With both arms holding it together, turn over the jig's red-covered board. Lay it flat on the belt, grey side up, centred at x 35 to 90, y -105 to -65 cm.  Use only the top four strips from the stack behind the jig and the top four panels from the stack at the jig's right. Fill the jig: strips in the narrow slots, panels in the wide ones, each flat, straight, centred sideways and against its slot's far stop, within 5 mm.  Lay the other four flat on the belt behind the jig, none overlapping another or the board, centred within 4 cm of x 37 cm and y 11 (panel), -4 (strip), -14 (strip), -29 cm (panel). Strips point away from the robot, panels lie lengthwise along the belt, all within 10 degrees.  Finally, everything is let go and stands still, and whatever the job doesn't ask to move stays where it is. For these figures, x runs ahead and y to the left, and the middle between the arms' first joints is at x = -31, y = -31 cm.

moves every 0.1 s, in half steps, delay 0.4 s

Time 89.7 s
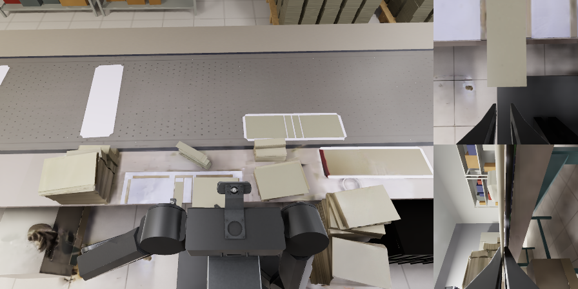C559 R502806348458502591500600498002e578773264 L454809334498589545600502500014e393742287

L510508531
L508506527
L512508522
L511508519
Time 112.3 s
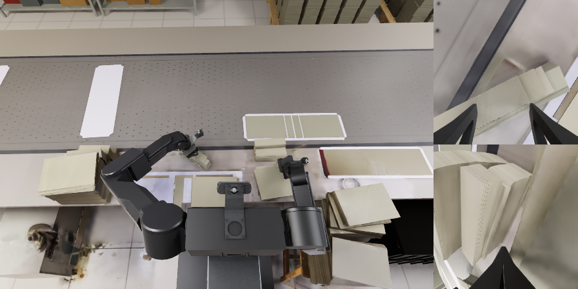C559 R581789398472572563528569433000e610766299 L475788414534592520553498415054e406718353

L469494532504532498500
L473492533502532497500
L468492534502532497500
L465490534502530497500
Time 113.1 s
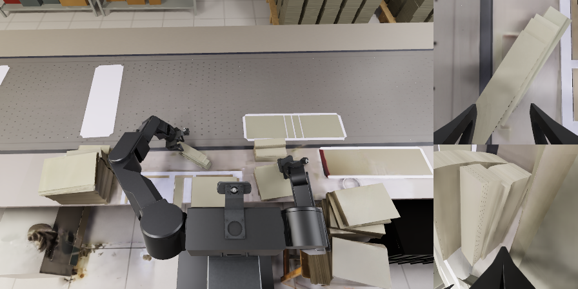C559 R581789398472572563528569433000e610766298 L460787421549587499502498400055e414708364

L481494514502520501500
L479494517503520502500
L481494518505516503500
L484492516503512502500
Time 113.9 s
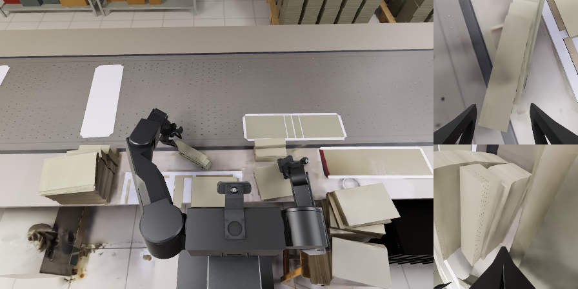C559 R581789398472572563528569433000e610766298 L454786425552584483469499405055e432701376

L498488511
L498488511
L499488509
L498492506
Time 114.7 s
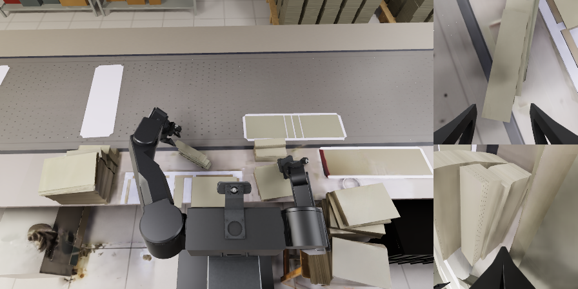C559 R581789398472572563528569433000e610766298 L452786427550584481465500406055e436700377

hold
hold
hold
R501500491 L492506504503504507500
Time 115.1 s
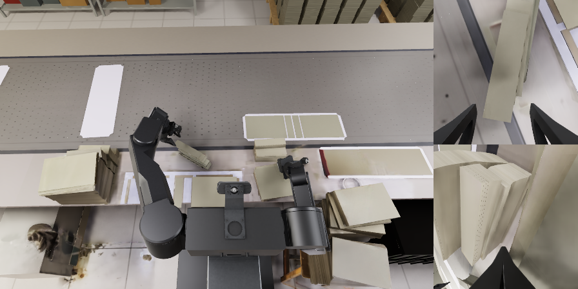C559 R581789398472572563528569433000e610766298 L452785427550584481464500407055e436700377

R504500483 L489512509505508511500
R507496464 L486520514508514520500
R510494449 L485528519513518528500
R515494442 L488530518514520526505
R516494443 L487530515510518524505
R518488445 L494538506506512516500
R518482445 L503546499502506508500
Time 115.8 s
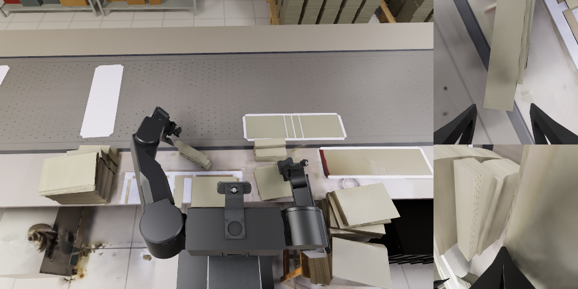C559 R581789394472572563529569434000e610766294 L449788429539590482457501410055e438700378

R516464448503500499514 L510546485
R515446450507500500506 L511538481
R511442445516502501512 L514516486
R507454435519504503506e472488399 L521508487
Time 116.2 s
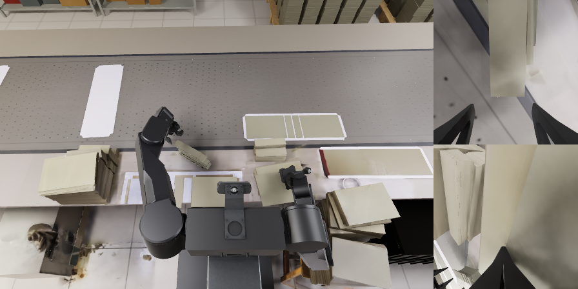C559 R582789385472572564528569433000e610766285 L446791433525596487448502415059e442701379

R504474433514504504506e462488399 L515506488
R497476436514506507512 L506502492498496496493
R509468436518506505511 L496502495499496497493
R509474436514506504507 L491500499499496497495
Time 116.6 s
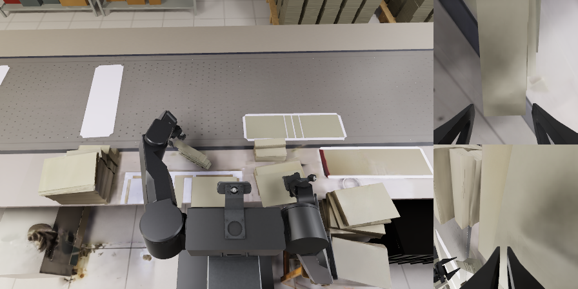C559 R584782372473569567527572436010e610763271 L448797431521597486446500416059e445705379

R511478433513504506514 L492500497501496496490
R515468438517504507514 L491500499501496498490e486502496
R522478438509506504508 L492500497499496497495
R521480437509506504515 L497502498500500500496
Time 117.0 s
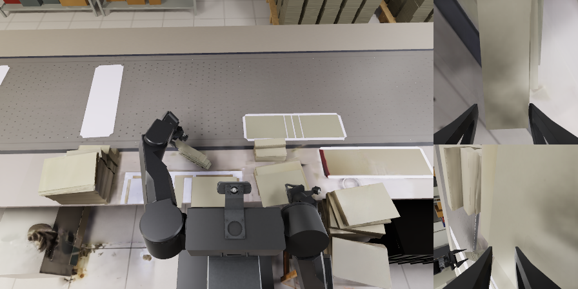C559 R585779359473561574522579443023e601759251 L451798430521597485446499416052e444705379

R521470444516504506514e445454432
R520484446508506506508e447460443
R517494468503508502500 L501502498498500499494
R512494486 L501502498498500499494
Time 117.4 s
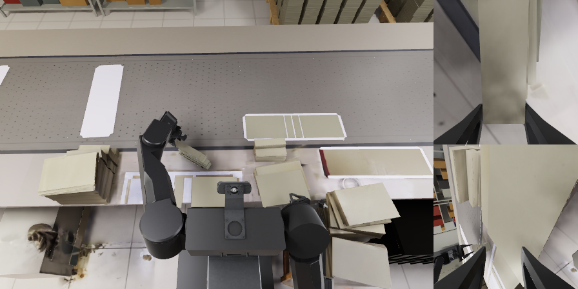C559 R587775347472553580518585450039e593751233 L450797431523596486447501415041e442704378

R509496494 L500504500501500503490
R505498496 L501504498499500502490
R503498499 L505502496498500499491
R503498499
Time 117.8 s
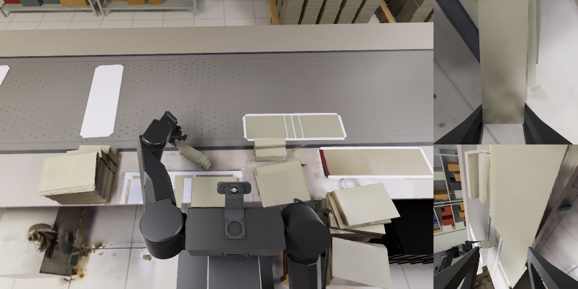C559 R589771339473547584515588455050e585744224 L450797430524596486447501415038e442704378

R503498499
R503496499
L502500501
L503484499
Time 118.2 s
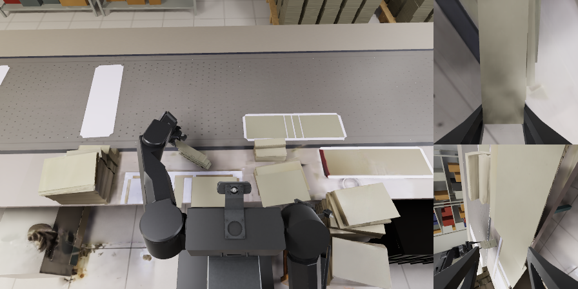C559 R590771339474547584515588455050e584744223 L450797430523596486447500415037e442705378

L502472501
L504466501
L496464507
L494464508
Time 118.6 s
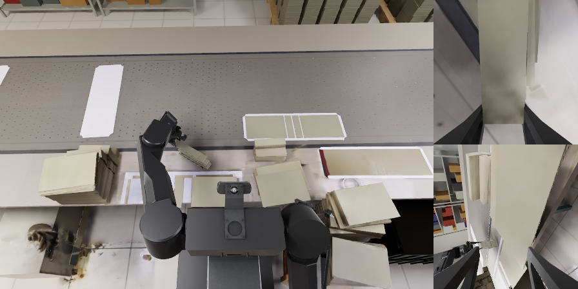C559 R590771339474547584515588456050e584744223 L449797430523596486448500415037e442704378

L497468508
L501470506
L499472504
L497472505
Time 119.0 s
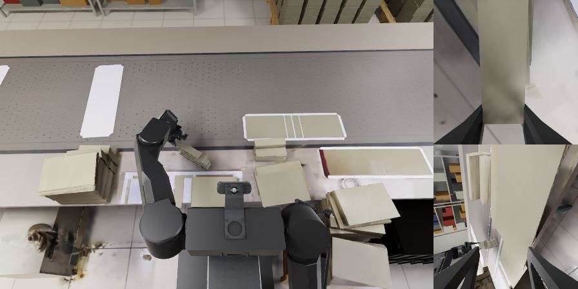C559 R590771339474547584515588456050e584744223 L450794429522596485447498415037e440701378

L496474507
L497478508
L500484507
L498486506
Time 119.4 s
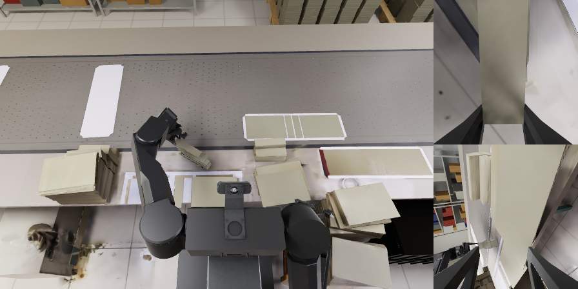C559 R590771339474547584515588456050e584744223 L450791429522596484446498416037e438699378

L497486505
L497486505
L498486506
L496490507
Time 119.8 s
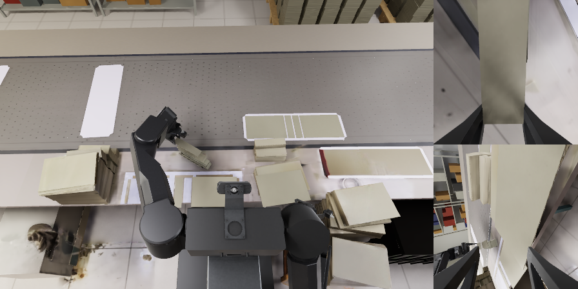C559 R590771339474547584515588456050e584744223 L450790429522596485446499416037e437698378

L498494503
hold
hold
hold
hold
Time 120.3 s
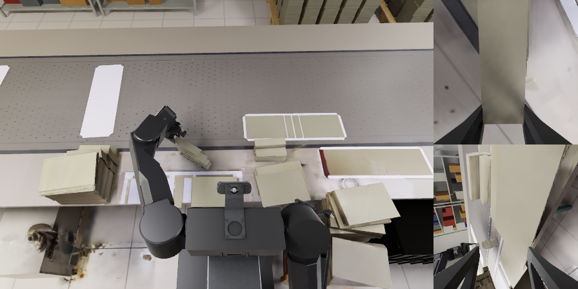C559 R590771339474547584515588456050e584744223 L450788430522596485447500415037e437697378

hold
R499508502508498503500 L503500492500494500490
R496516502516496506500 L504500483500488500490
R496544495520498513500 L507500464499478497490
R494558494525496517500 L510504449498470499490
R492570494525496520500 L515510435498468496490
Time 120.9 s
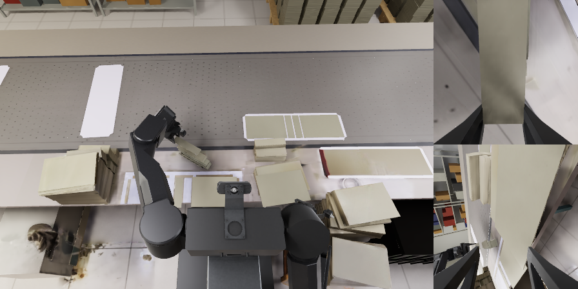C559 R590770339473545585515589458050e584744223 L450788430523596486448500414037e435697377

R492570502527496518500 L521516430496468495490
R490566508527496518500 L522514431497466493490
R490566508527494518500 L515508438499466497490
R494568506515496513500 L508510438500466500490e437528436
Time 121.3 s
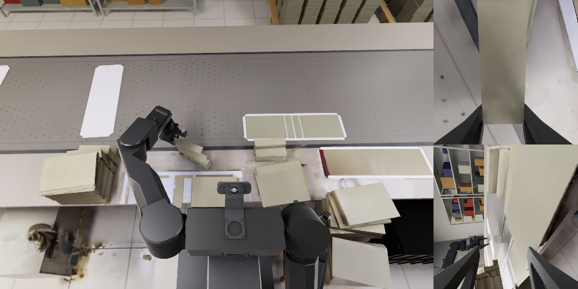C559 R588773338466525591512597478050e578745223 L450786425523597492467500406037e423699371

R496570507503500509500e510528531 L507510432498466499490e442512439
R494546506498500506500e513514516 L505514424497470505490
R494530506 L514520418494470501490
R501510510 L522518416496472499490
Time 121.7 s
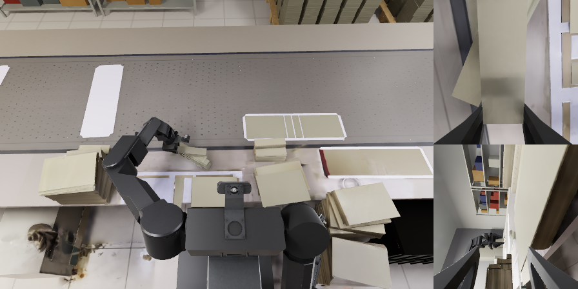C559 R587779338461503592504600499050e575751228 L453787415526596497490500400037e409710359

R499504512 L522512421496470499490
R498502511 L521504425498470499490
R498502511 L521504425498470499490
R498502511 L524504422497468498490
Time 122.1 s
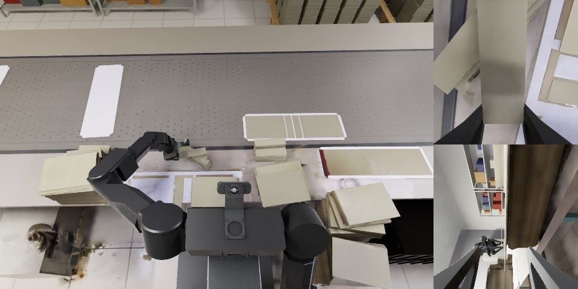C559 R586789338461500592500600500050e575754231 L453787404525597507523501403037e397712346

R502502508e521500505 L524504425497468498490
R502502504e521498502 L524504425497470498490
L521504425497468498490
R499502497 L521504425497468498490e493532457
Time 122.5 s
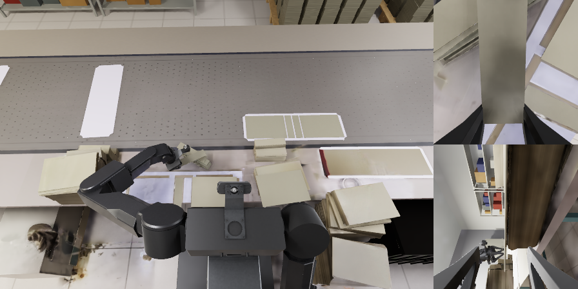C559 R586789338461500592499600500050e576754232 L455788392522597513549501413037e391714336

L521504425498468499490e496536459
L524514425499468497490
L526518421499470497490
L525528420498468499490
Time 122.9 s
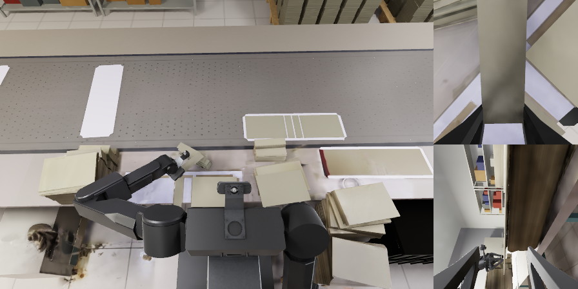C559 R586789339460500592500600500050e578755232 L457788381518597518571500430037e388718329

L531534417497470498490
L537526438496486495490
L540530433494486494490
L526530433498472496490
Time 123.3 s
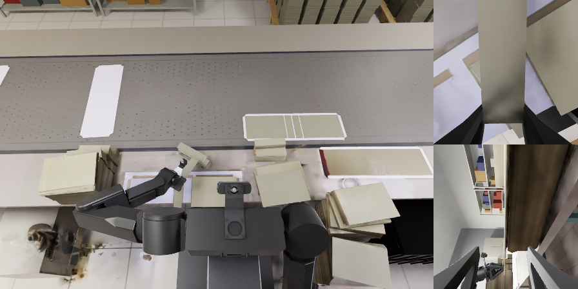C559 R586789340460500592500600500050e578755232 L457791369510597523588502452037e388724322

L534530436494484494490
Re511496498 L538532429494484494490
Re511496498 L526528440501472498490
R499502497 L531528439493484496490
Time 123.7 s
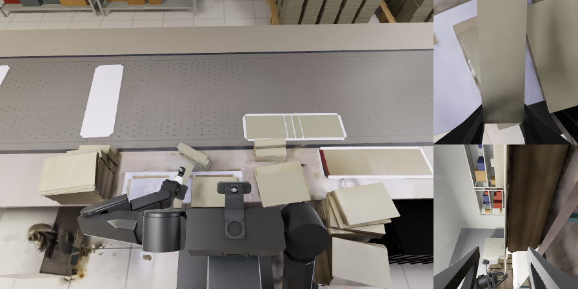C559 R586789340460499592500600501050e578755232 L458794360505596526596503471037e390731318

R503502495 L538532436492488494490e531554461
R502502497 L523530448499476497490e533554450
L526544447498480496490
L524546461496494495490
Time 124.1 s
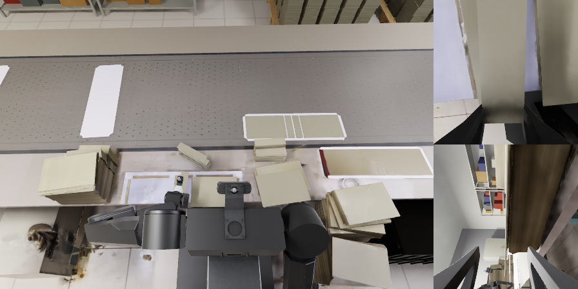C559 R585788340460499592499600501050e579755233 L460800349501597526599502489037e394740312

L509536489
L503532492500496500490
L509526489
L513518487
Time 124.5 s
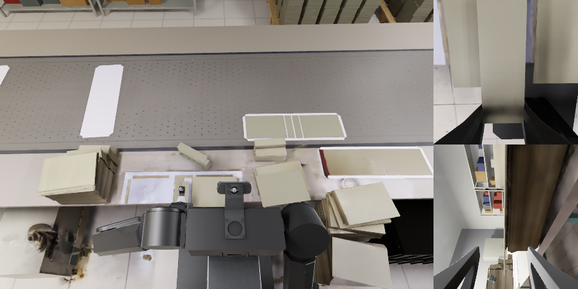C559 R586789340460499592500600501050e579754232 L463804340500597525600500500037e399748306

L512510489497500498519
L511508491497500498519e510512485
L511508491497500498515e510512485
L509506494
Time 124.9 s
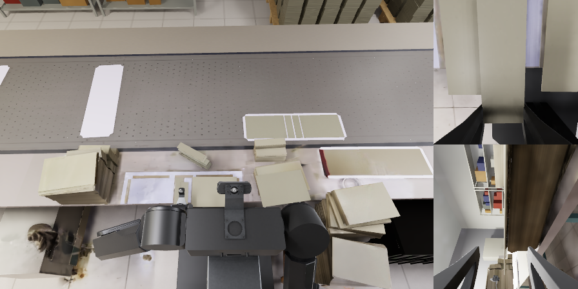C559 R586789340460499592500600501050e580754232 L463809341499596527600501501037e400749302

L504504498
hold
hold
hold
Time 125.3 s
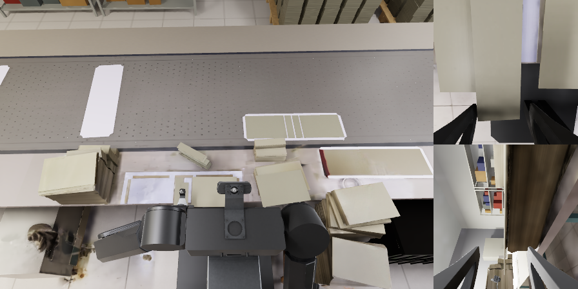C559 R586789340460499592500600501050e580754232 L464810340500597526600500501054e401750301

hold
L501492498
L500484500
L502466504
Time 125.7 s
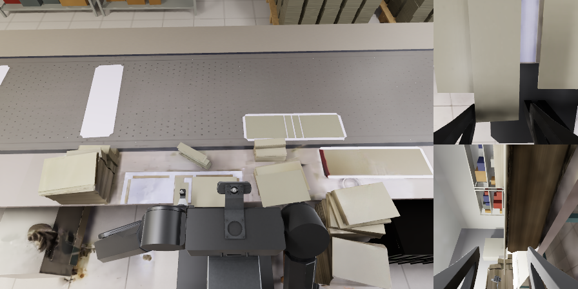C559 R586789340460499592500600501050e580754232 L464810340500597526600500501055e401751301

L504448505
L504446522
L496454531e492486523
L488470550508502503491e494492516
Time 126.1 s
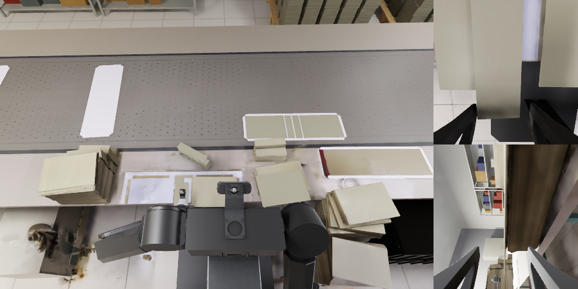C559 R586789340460499592500600501050e580754232 L464810339499597525600501502055e401751300

L491480564513500502491
L492488577519498501471
L494496578522498500477
L498502554514498500488
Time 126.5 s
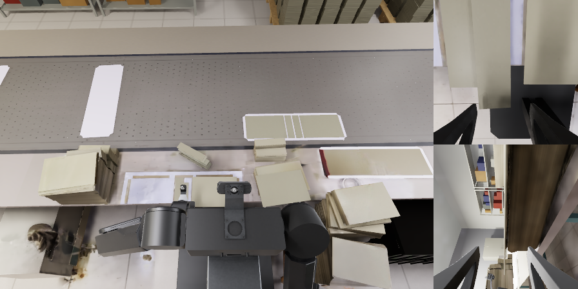C559 R586789340460499592500600501050e580754232 L466802342500597525600500500053e401750305

L498510539512498501489
L499512538510500499488
L497516529507498500493
L495512521
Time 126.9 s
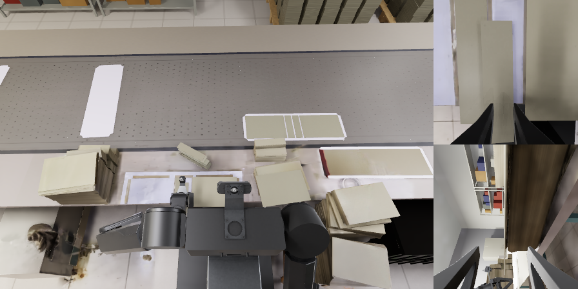C559 R586789340460499592500600501050e580754232 L464800355500593537600500500020e401750307

L499514509
L501516503
L499518502
L499520497
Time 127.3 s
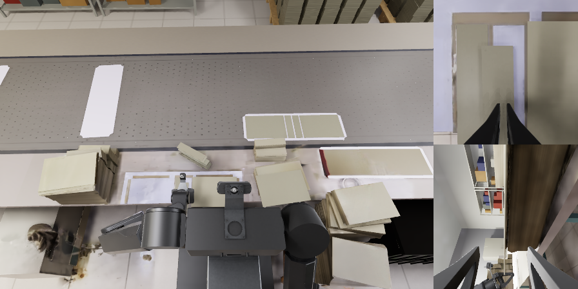C559 R586789340460499592500600501050e580754232 L464802361499590544600501501007e402751307

L499518497
L499514497
L501512498
L499508497
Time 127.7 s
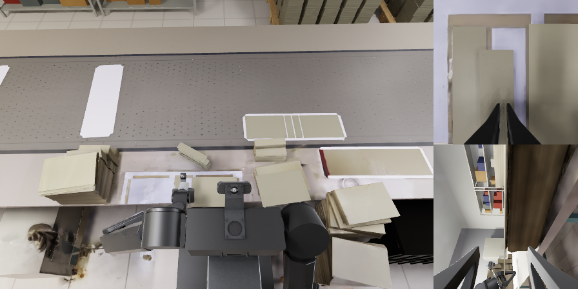C559 R586789340460499592500600501050e580754232 L464804363499590544600501501007e403752306

L498508496
L499508494
L499508494
L499506494
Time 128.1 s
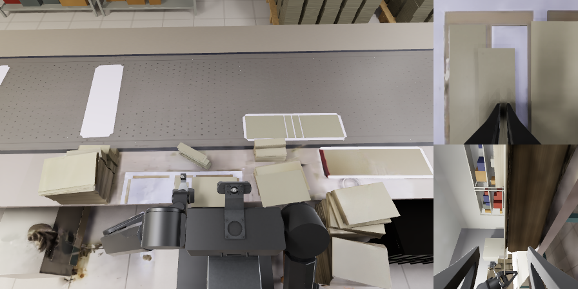C559 R586789340460499592500600501050e580754232 L464806363499589545600501501007e404752306

L499508494
L499506494
L499506494
L498506496
L498506496
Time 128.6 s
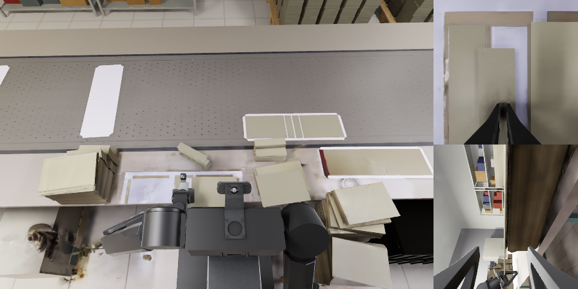C559 R586789340460499592500600501050e580754232 L464806363499589545600500501007e404753306

L498504496
L498504496
L498504496
L499504497
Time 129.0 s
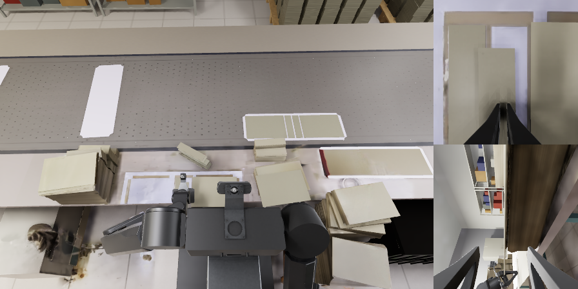C559 R586789340460499592500600501050e580754232 L464806363500589545600500501007e404753306

L498504496
L498504496
L498504496
R500500507 L501504498
R497500515 L504504498
R496496531 L514502497
R492494540 L524502497
R490488547506498499500 L535504495
R491486542506498499500 L542504495
R494488527 L535502495
R496486517 L527498496
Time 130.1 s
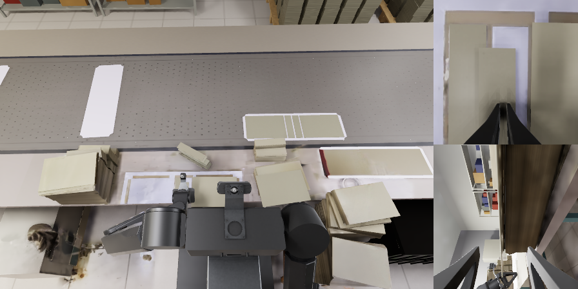C559 R586790341461501592499600498050e580755233 L465806363499590544600500503007e405753306

R498488511504500498460 L514492500
R498490511504500498460 L511486502
R498490511504498498464 L503474507
R498490511504498498485 L498464511504504498500
